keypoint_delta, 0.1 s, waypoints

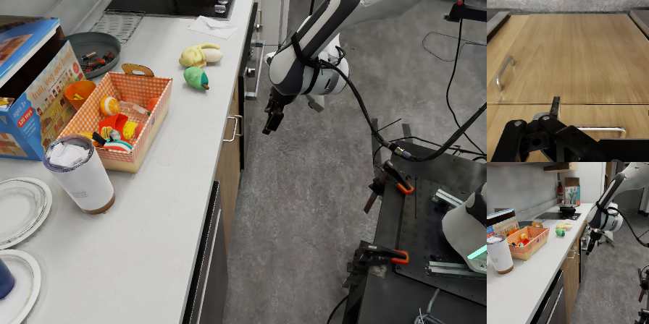R 68 689 719, -33 94 4, -11 0 -99, 88. Camera 809, 0 77 64, 100 0 0

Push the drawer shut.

done
